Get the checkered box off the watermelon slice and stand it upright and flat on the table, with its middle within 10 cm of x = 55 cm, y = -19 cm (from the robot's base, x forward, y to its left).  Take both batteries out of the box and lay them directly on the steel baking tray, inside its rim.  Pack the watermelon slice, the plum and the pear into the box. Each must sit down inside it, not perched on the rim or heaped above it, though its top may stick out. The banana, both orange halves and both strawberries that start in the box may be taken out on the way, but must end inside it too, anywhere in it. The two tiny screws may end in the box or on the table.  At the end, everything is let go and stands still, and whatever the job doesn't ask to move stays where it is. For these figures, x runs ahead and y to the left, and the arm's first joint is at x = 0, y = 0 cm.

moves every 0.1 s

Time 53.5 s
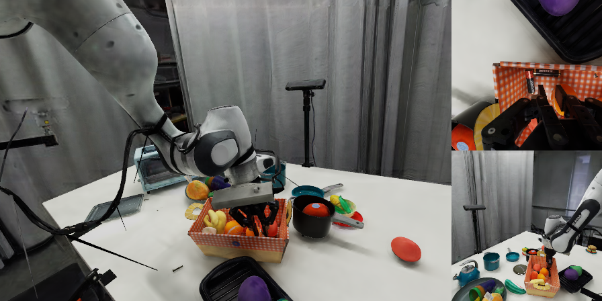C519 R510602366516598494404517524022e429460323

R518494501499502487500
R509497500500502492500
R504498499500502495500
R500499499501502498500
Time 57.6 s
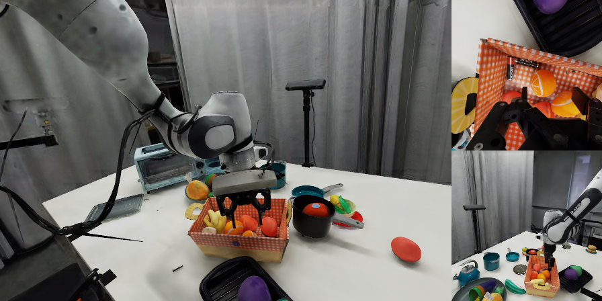C519 R501597369500600497400500502068e426456318

R501503501
hold
hold
hold
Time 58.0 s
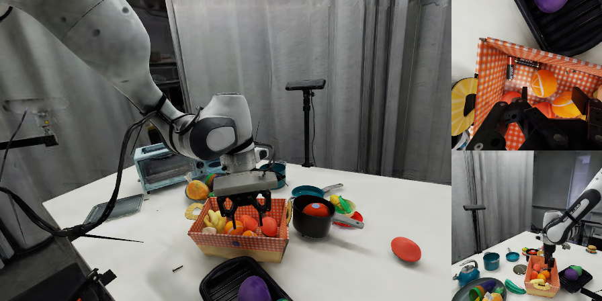C519 R501597370500600497400500502068e427457318

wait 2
R500510502502495500500
R501521503503489500500
R501529504504489500500
R502533503504491500500
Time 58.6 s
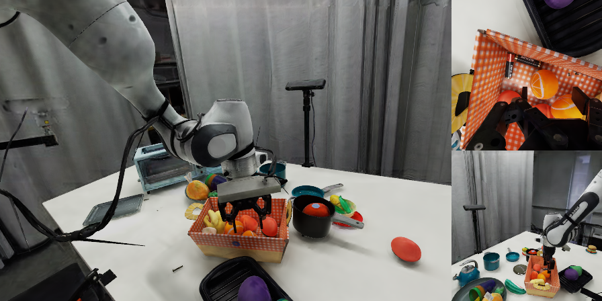C519 R501602370500600499400499494068e430459319

R502532502503494500500
R502529502502497499500
R503525503
R504521503
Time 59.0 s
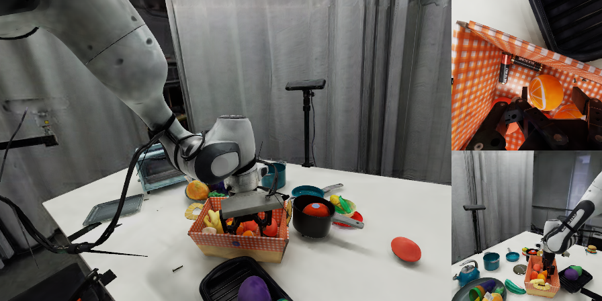C519 R500609370498600501400499492068e434463320

R504516501
R505511500
R505507499499498498500
R505503499499498498500
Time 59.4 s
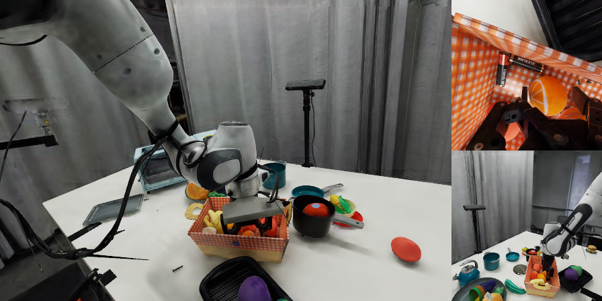C519 R500613371498600502400498492068e436465321

R505502498499498497460
R504501498499498497460
R504502498499498498460
R503502497499499498460
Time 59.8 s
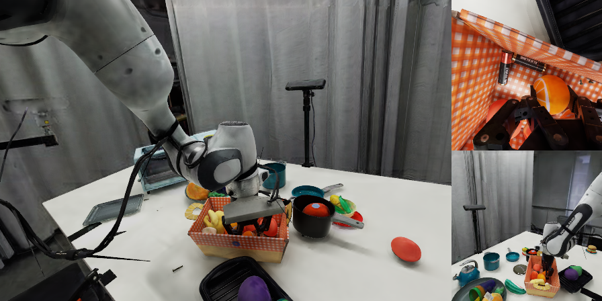C519 R500613371499600501400499490046e436465321

R502502497499500499460
R502502498499500499460
R501501498499501499460
hold
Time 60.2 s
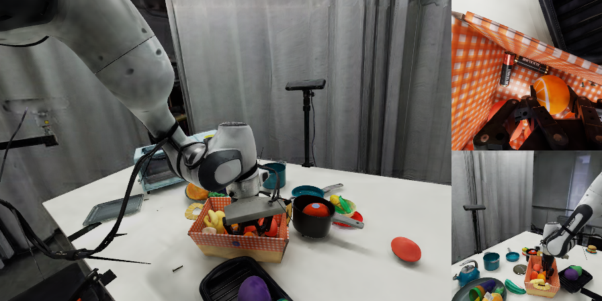C519 R501614371500600501401500489046e437465321

hold
hold
hold
hold
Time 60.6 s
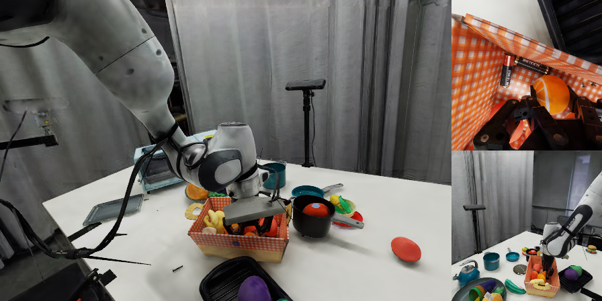C519 R501614371500600500400500490046e436465321

hold
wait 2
R499489500
R499478500
R499467500
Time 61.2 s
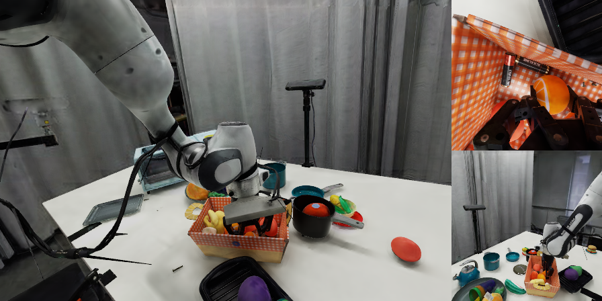C519 R502613371501600500400501490046e436465321

R498456500
R493451502500501501490
R489450505500502502490
R482459515500507501490
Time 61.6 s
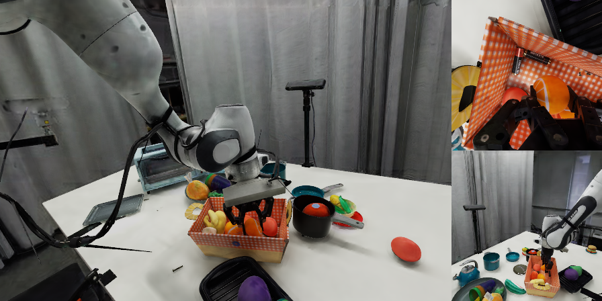C519 R504602373503600500400503491046e431460320

R476469524501511501490
R471481533501514500490
R469488537500515500490
R471492537500515499490
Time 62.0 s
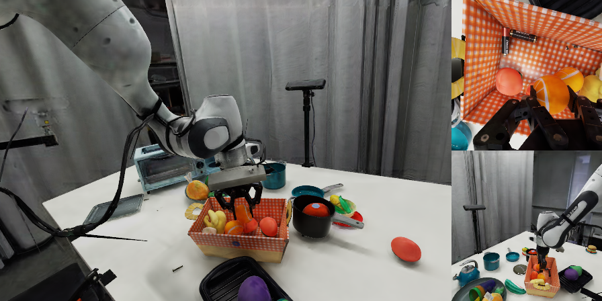C519 R497598383505600501400505504046e427458322

R475494535499515498490
R484499526499512498490
R491503519499509498490
R498510510499506499490
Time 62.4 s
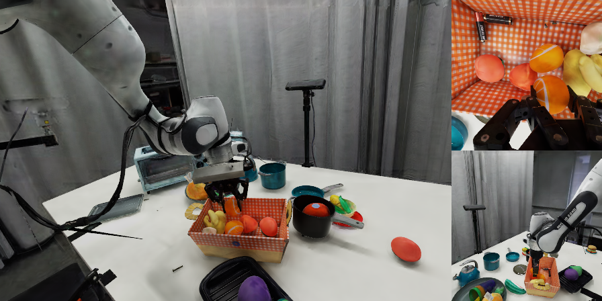C519 R491598392506600499401506516045e425459327

R502516505499503499490
R504519503
R505521502
R504514503
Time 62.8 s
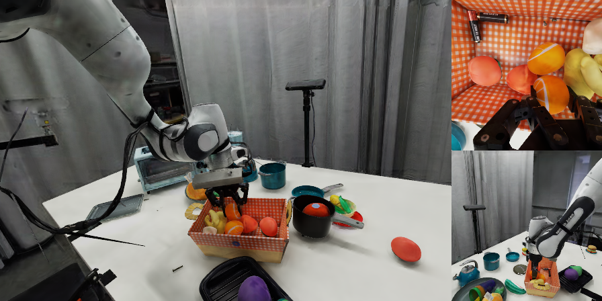C519 R491603393507600499402508518045e426461329

R503509502
R501506501
R501505501
R501505500
R501505500
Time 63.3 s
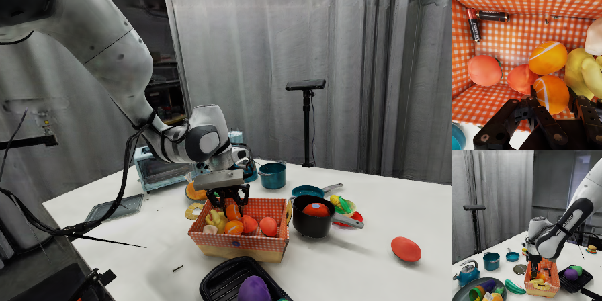C519 R491604393508600499402508518045e427461329

R501504500
R501504500
R500503500
R500503499
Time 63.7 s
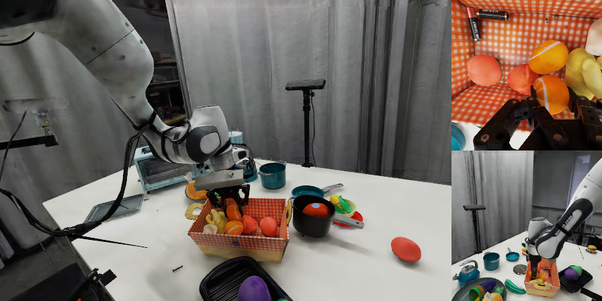C519 R491604393508600499402508518045e427462329

R500502499500500501518
R500500499500500501518
R500500499500500501518
R499500499500500501512
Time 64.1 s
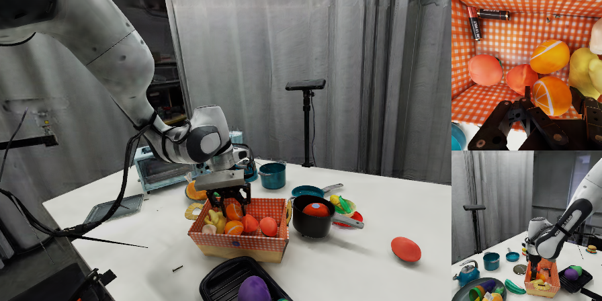C519 R492604393508600499402508518062e427462330

R498499499
R498498499
R497486498
R497474498
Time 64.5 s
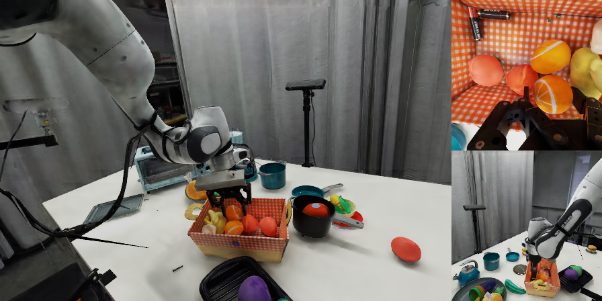C519 R492604393508600499402508518063e427462329

R497461496
R497448493
R506449478499501498460
R514455463499503495460
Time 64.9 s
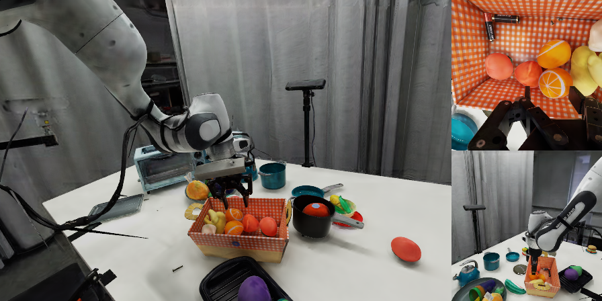C519 R494596393509600498402510519061e424459327

R522470447498504491461
R528482435497505488472
R529494438498505488482
R527501446499504490492
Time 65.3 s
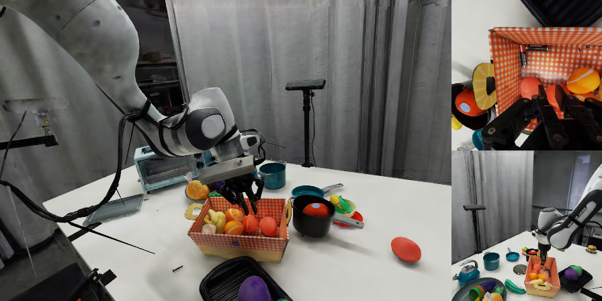C519 R506592375521598494405522523022e422455322

R521506461500503493500
R517509474501502496500
R510507487
R505503495
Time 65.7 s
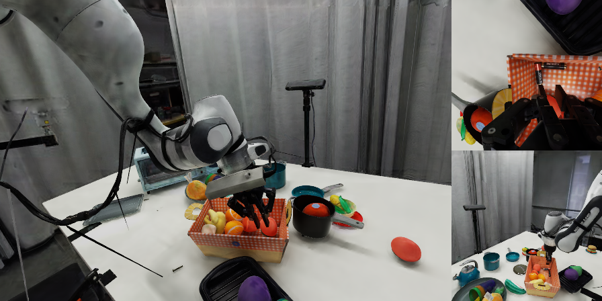C519 R511595367524597493407525525022e424456321

R502498499
R502495501
R502493501
R502494501
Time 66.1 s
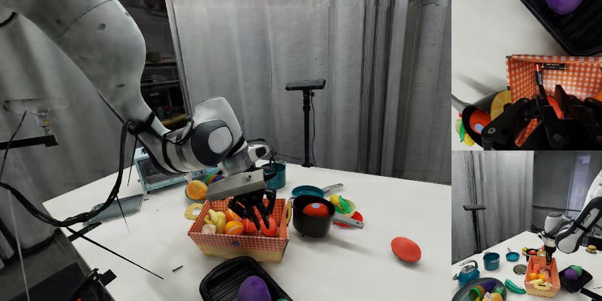C519 R511596367524597493407525525022e425456321

R502494500
R501494499
R500495499
R499496500
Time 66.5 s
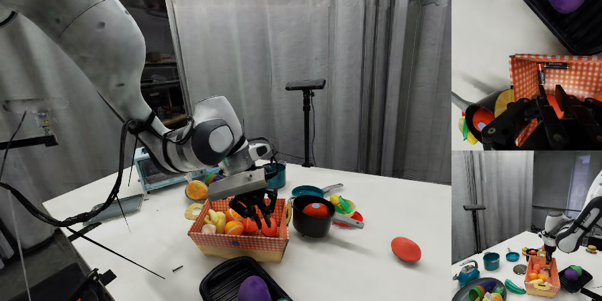C519 R512595366525597494407526525022e425456321

R498497500
R497498500
R497499499
R497500499
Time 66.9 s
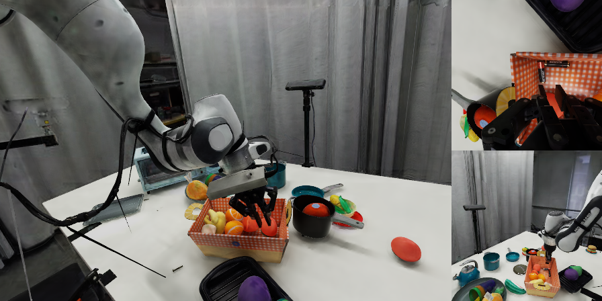C519 R512594367526597494407526525022e425456320

R497501498
R497501498
R497500498
R498500499
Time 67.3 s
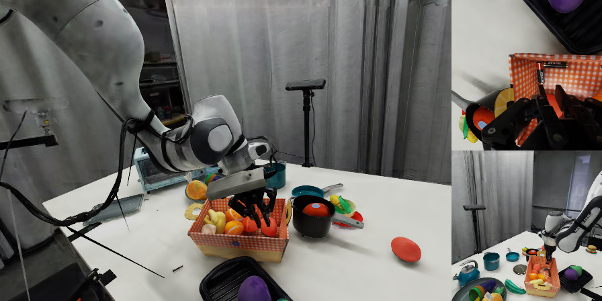C519 R512595367525597494407526525022e425456320

hold
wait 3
R505512499
R509524497
R514537497
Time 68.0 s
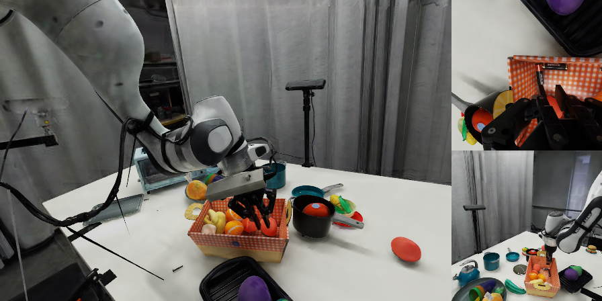C519 R511596366525597493407526525022e425457321

R518547498
R521548501
R521545503
R518536505
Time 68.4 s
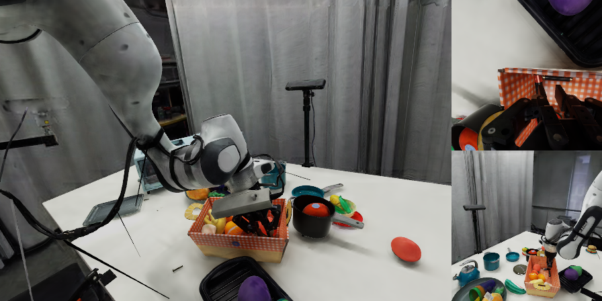C519 R512607364523597493406524526022e431462323

R516528506
R514520506
R513515506
R512510505
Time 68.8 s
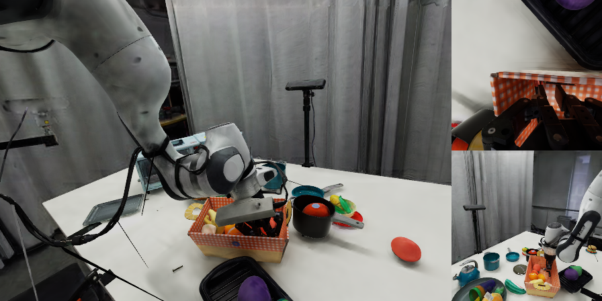C519 R513611364523597493406524526022e434465325

R511508505
R507507506
R504506506
R500507506
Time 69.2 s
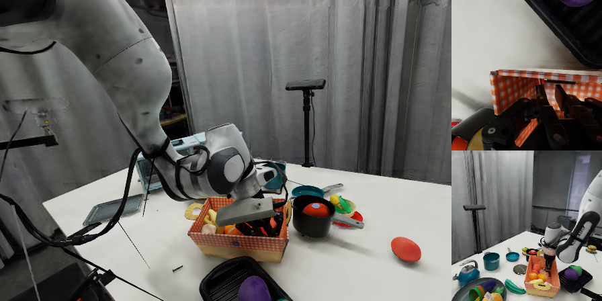C519 R514612365524597493407525526022e434465325

R497506505
R496505503
R494505502
R495503500
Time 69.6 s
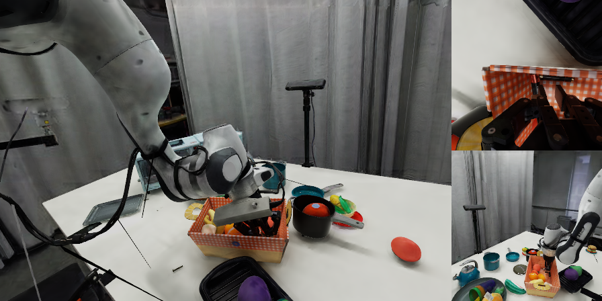C519 R512612366524597493407525526022e434465326

R496500500
R499493499
R500486499
R501482498
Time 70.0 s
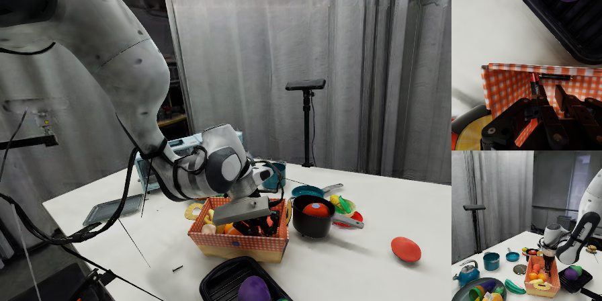C519 R512611367525597494407526526022e433465326

R501480497
R502485496499500500505
R505490495499500501505
R503494495
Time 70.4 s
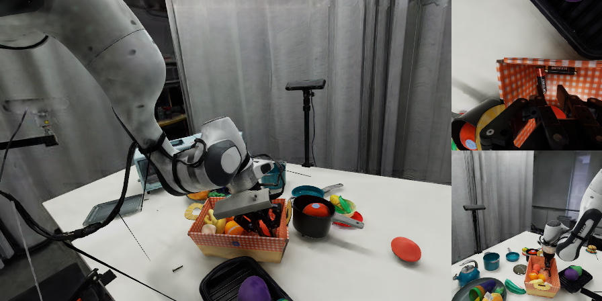C519 R514607367527596494407527526027e432463325

R501497496
R500498498
hold
hold
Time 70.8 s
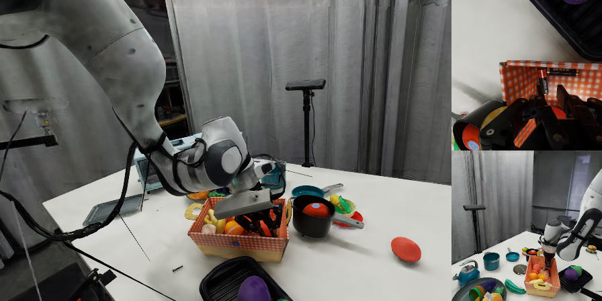C519 R514607366527596494408527527027e432463325

hold
hold
hold
hold
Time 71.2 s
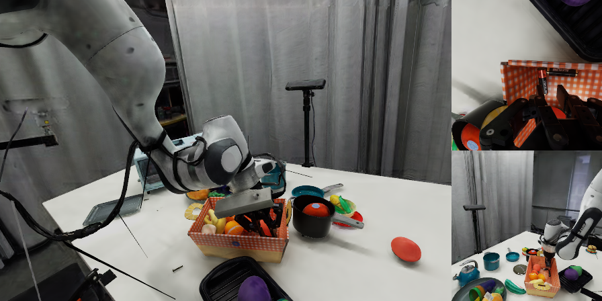C519 R514606366525597493407526526027e432463324

hold
hold
hold
R502505500500495500495
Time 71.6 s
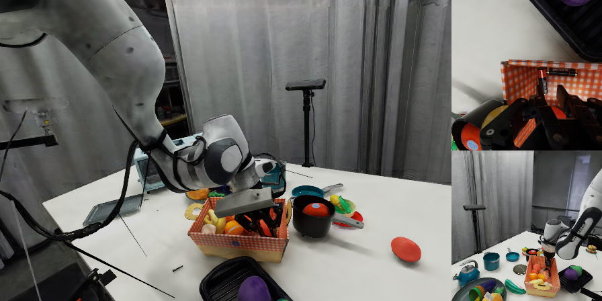C519 R514606366525597493407526525026e432463324

R504509500500490500495
R505514500500491500500
R506518500501494499500
R507521502502496499500
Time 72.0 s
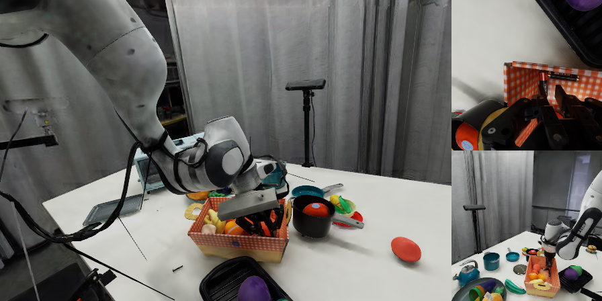C519 R514608365524597494405525519022e433463324

R508523503502497499500
R508521503
R508519504
R507516504501498498500
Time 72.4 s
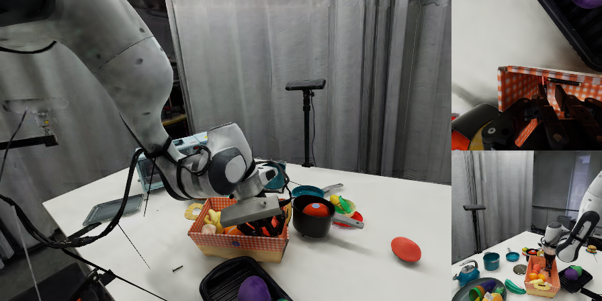C519 R515612365523597494405524518022e435466325

R507513504501498498500
R506510504501498497500
R506508504501498497500
R502507504501499497500
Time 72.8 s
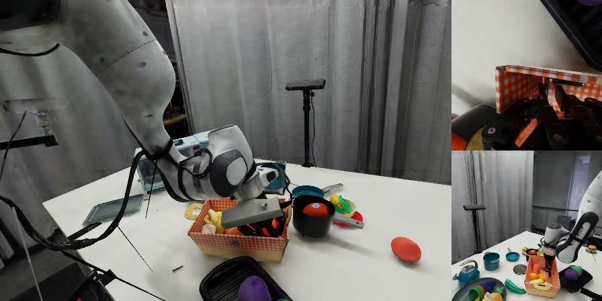C519 R515613365524597495405524518022e436466325

R499506504501499497500
R496506503
R492506503
R490506503
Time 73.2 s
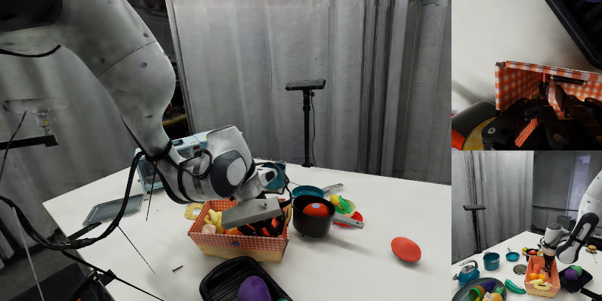C519 R515613366525597495405525517022e435467326

R487506502
R487503502
R487501502
R488494502
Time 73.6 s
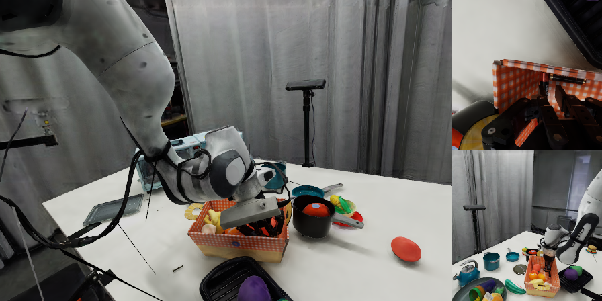C519 R515613366526597495405526516022e435466326

R489487501
R491483500
R494480499
R497483496500501500505
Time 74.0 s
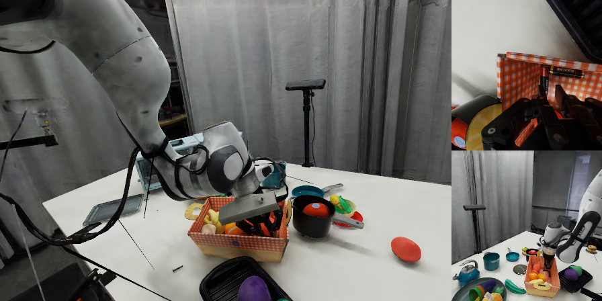C519 R515610367527596496405527516022e434465326

R500488494500501501505
R498493494
R497496494
R495498496
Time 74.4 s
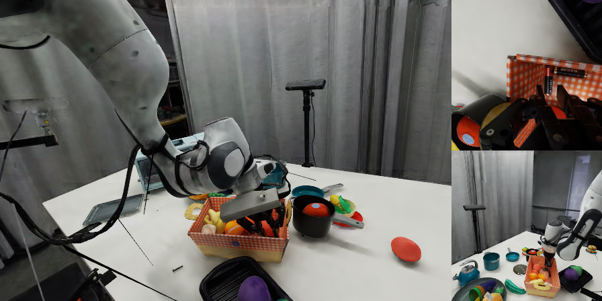C519 R516607366527596496405527517027e433464324

R494498498
R494498498
R494498498
R495498498
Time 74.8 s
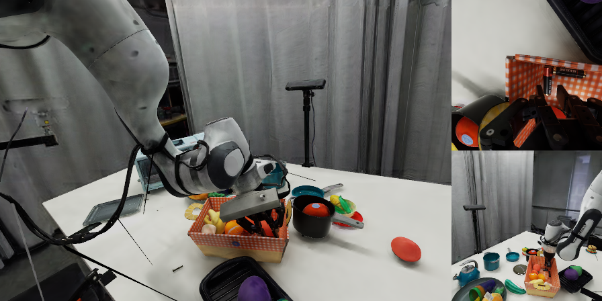C519 R516607366526596496405527517027e433464324

R496497498
R496498498
R498499498
R499500499
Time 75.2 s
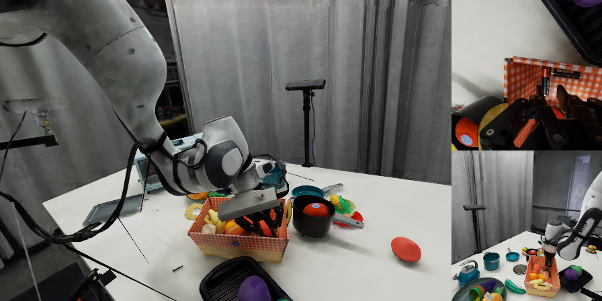C519 R515607366526597496405526517027e433463323

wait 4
R502503502
R504506503
R505510502
R506514502
R507517502
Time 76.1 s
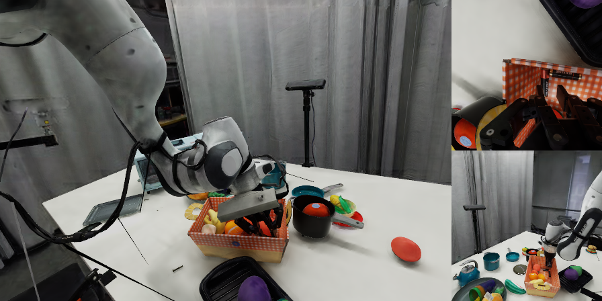C519 R514607366525597496405525517027e433463323

R507518502
R509518503
R510518504
R511517505
